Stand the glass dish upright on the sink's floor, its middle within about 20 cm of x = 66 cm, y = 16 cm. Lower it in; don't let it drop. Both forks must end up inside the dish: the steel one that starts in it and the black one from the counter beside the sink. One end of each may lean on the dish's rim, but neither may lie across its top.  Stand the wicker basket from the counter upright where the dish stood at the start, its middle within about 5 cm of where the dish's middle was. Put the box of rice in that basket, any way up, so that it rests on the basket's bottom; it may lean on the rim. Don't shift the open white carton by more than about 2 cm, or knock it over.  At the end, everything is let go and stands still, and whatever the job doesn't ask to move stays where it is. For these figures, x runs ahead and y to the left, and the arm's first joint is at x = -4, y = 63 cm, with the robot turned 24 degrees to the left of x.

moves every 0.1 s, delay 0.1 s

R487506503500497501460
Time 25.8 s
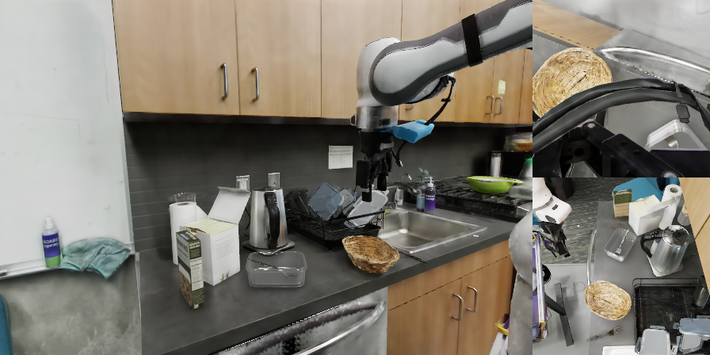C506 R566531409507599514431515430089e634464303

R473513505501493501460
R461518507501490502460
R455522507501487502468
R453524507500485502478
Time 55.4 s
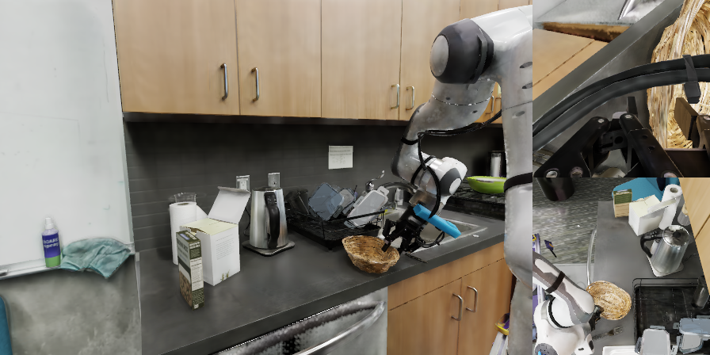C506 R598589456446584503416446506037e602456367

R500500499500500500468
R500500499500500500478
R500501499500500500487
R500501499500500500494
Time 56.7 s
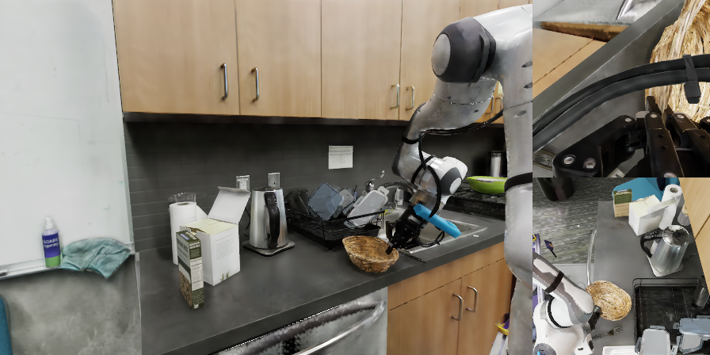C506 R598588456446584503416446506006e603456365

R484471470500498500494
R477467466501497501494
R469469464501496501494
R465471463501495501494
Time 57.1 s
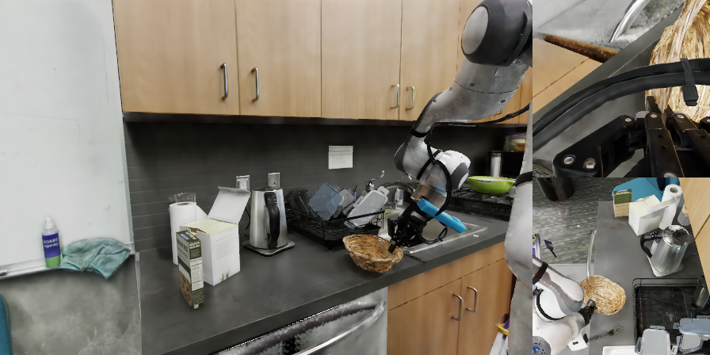C506 R595582447446584500416446502006e611453355

R464475463501495500494
R472481471501497500494
R473483472501496500494
R474484471501495500494
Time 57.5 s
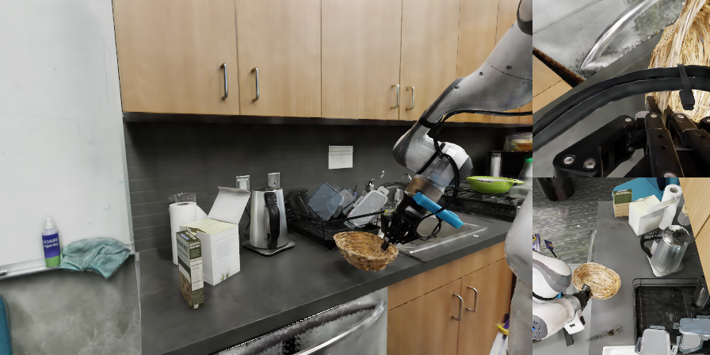C506 R585576437445584496417445496006e619452342

R471485469501494499494
R477487476500496499494
R473488478500496499494
R470489479500495499494
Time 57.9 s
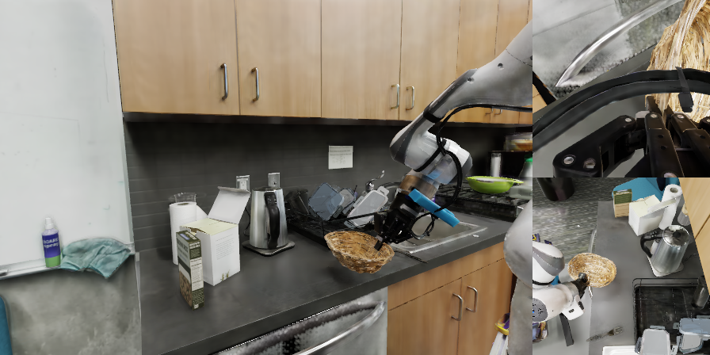C506 R577573429445583493417445490006e623453333

R465490478500494499494
R458493481500493498494
R453495486500493499494
R455497492499494499494
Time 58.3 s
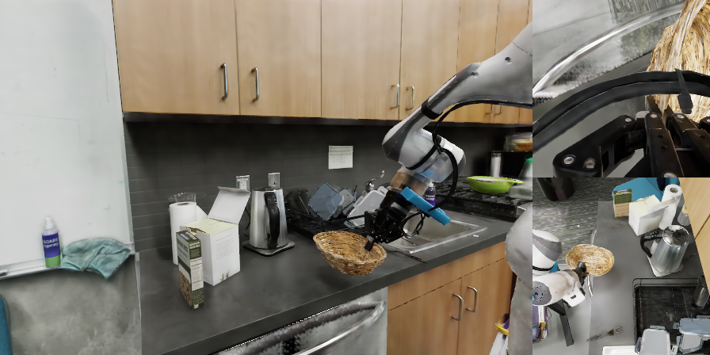C506 R566570423446584489418445483006e624453330

R453500501499494499494
R452504508499494499494
R450507515499494499494
R463508517499496498494
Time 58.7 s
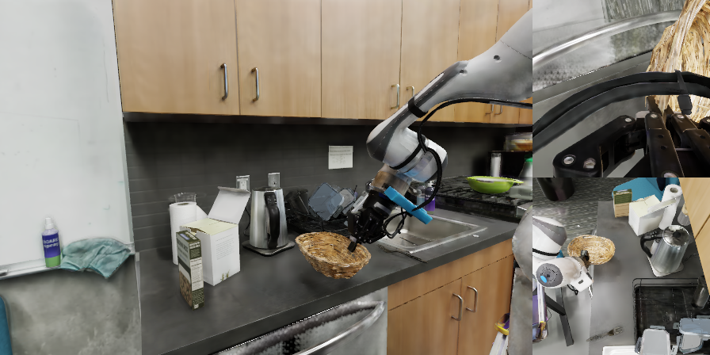C506 R552569420447583484421444475006e623453334

R464512523499495498494
R463515528499494498494
R457516532499493499494
R463516529499494498494
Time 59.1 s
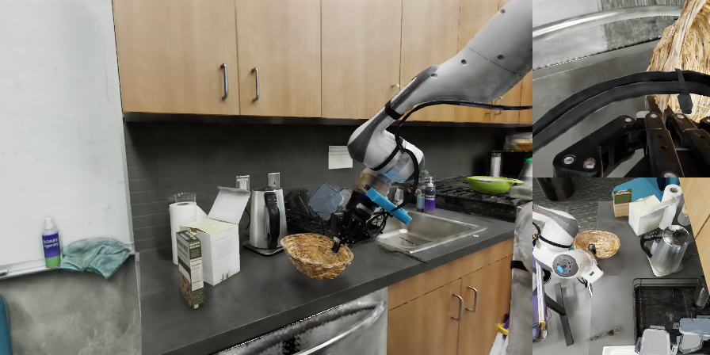C506 R543571423447583482422445472006e616451341

R462519529499494498494
R460521529499494498494
R457521529499493499494
R462519525499494499494
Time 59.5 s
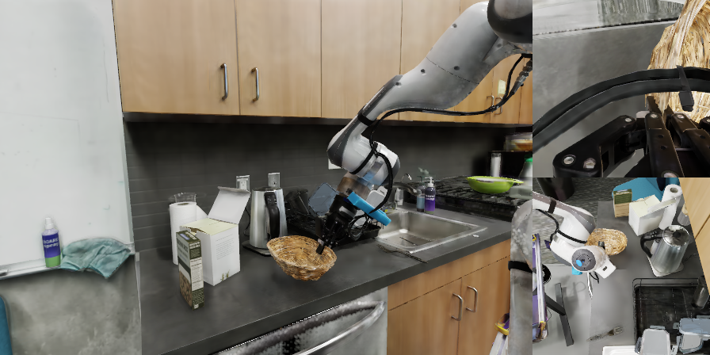C506 R534575429449584480423445468006e605452350

R466521523498495499494
R470521521498496499494
R473520519498496500494
R475519517499497500494
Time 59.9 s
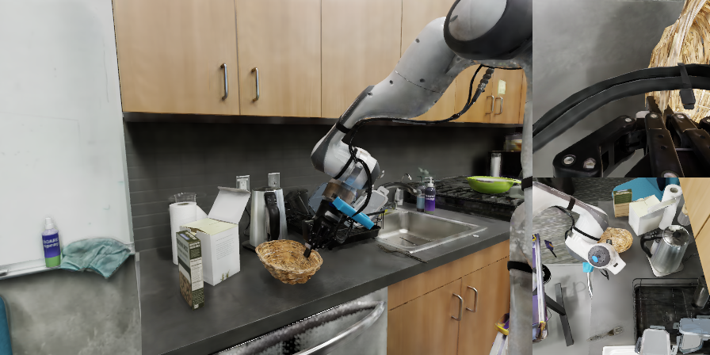C506 R526579433450584478424446465006e594454357

R478517514
R482513511
R485512509
R487511507
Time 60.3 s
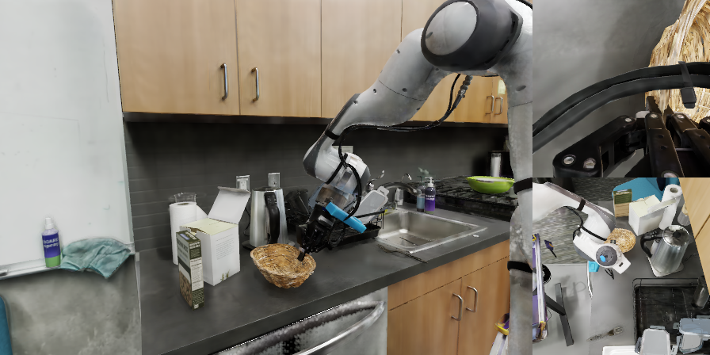C506 R522583436451584477424446464006e588456361

R488512506
R489513506
R489514506
R489512506
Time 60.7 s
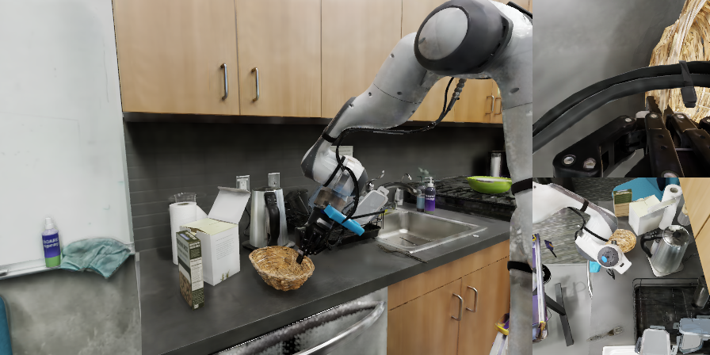C506 R521585436451584477424446464006e587456363

R490510506
R490507506
R491506507
R491505506
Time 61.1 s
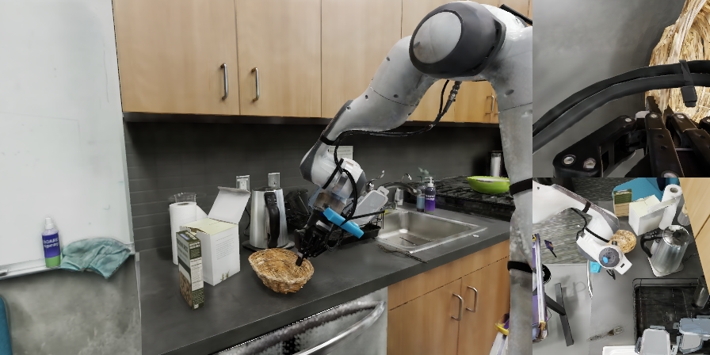C506 R521587436451584476424446464006e585457364

R491505506
R493505505
R495504503
R497502501
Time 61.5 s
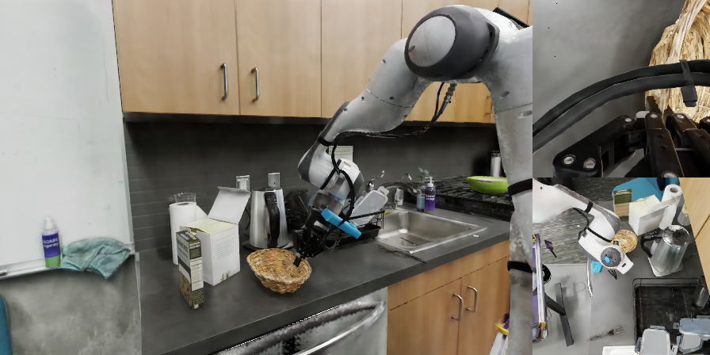C506 R519588438451584477424446464006e584458364

hold
hold
R501499499
R501499499
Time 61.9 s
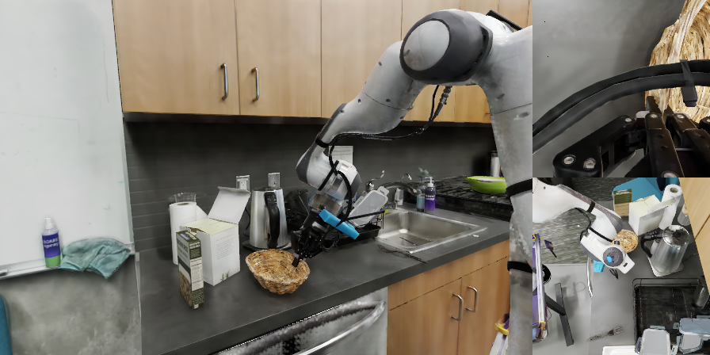C506 R519588438451584476424446464006e582459365

R501499499
R502499499
R502499499
R502499499
R501499499
hold
R500499498
R500499498
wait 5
R501499499500500500540
R501499499500500500540
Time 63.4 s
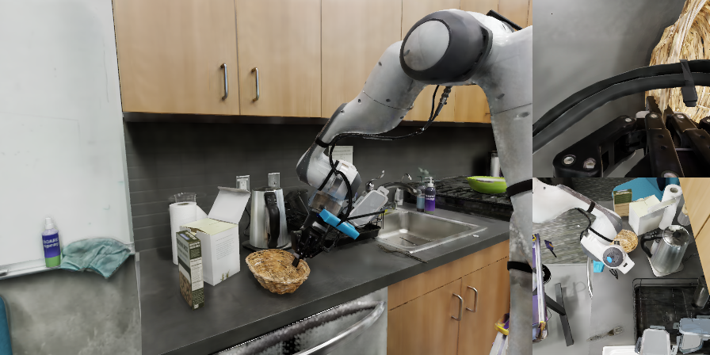C506 R519588438451584476424446464007e582459365

R501498499500500500540
R501498499500500500540
R509484503500500500536
R517470508500499500527
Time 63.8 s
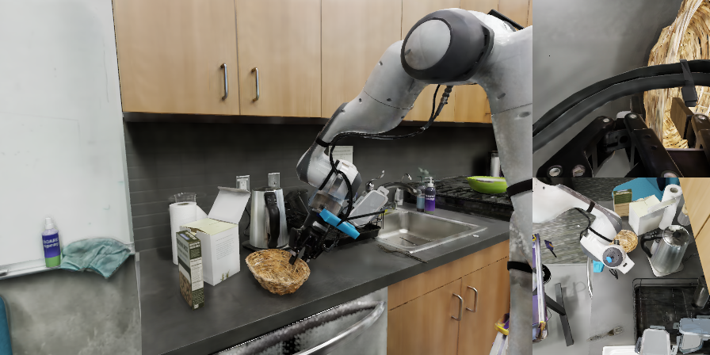C506 R519588438451584476425445464040e583458365

R517463507500499498517
R513460506500500497508
R497451500501499495500
R485444496502498492500
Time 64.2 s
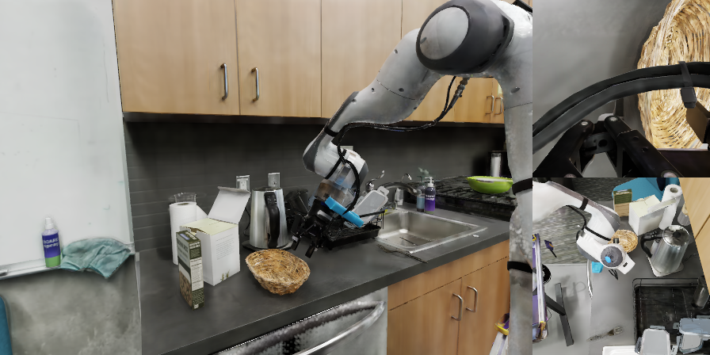C506 R522576440451584476425446462062e590455361

R471438492504497489500
R462435490505497488500
R455438488506497487500
R453443488507497486500
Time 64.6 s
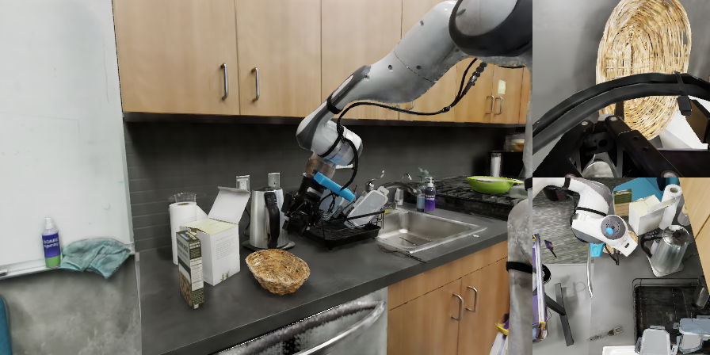C506 R513557436459589478422454457062e595453354

R455456490507498486500
R457467492506498486500
R459476494506498487500
R471487500504499489500
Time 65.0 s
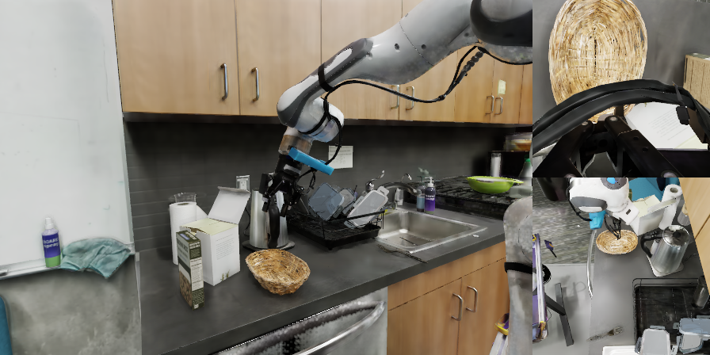C506 R500543429469593482420465451062e596452351

R468492502504499489500
R464496501505499489500
R456496499506499488500
R463499501505499490500
